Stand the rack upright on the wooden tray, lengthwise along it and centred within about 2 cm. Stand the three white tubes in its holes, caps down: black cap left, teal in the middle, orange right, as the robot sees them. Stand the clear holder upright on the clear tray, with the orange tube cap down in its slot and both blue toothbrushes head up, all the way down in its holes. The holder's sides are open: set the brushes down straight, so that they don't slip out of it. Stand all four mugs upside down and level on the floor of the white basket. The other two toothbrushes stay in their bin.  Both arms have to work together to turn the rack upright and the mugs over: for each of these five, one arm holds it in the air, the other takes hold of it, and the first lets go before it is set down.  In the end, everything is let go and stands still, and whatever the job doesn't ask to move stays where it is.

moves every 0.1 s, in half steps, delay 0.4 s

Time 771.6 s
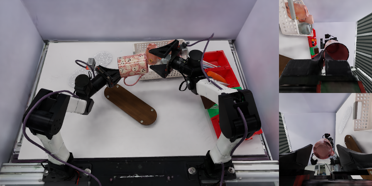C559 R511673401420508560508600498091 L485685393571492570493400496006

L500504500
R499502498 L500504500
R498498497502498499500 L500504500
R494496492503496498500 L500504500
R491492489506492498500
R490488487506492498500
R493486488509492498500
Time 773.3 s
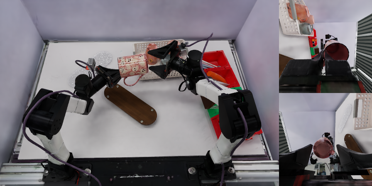C559 R510674399419509558509600498091 L485685393571492570493400496006

R500492503
R500492503
R500494503
R500496503
hold
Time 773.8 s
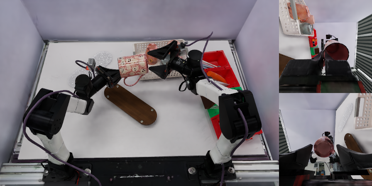C559 R509673398418509557510600499091 L485686393571493570493400497006

hold
hold
hold
R497502500
R496502498
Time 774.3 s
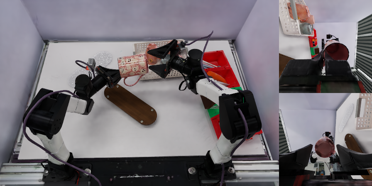C559 R509672399418508557510600500091 L485686393571493570493400497006

R490502493500498500500
R485502491500496500500
R480502487
R480502487500494500500
R481502489
R490502493
R491502495500498500500
R490502493
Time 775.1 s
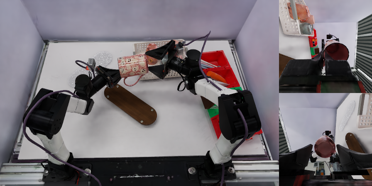C559 R506672396416508554510600500091 L485686393571493570493400497006

R490502493500498500500
R488502491
R491500495500498500500
R495500496
hold
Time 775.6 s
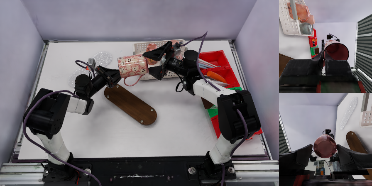C559 R504672395415508552510600500091 L485686393571493570493400496006

hold
hold
R500500500501500502460
R500500500501500502460
R500498500501500502460
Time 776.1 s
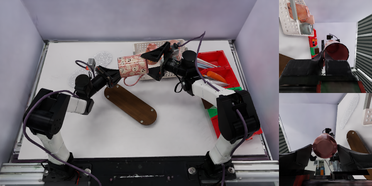C559 R503673394414508551510600501091 L485686393571493570493400496006

R501498502501500502460
R501498502501500502460
hold
hold
hold
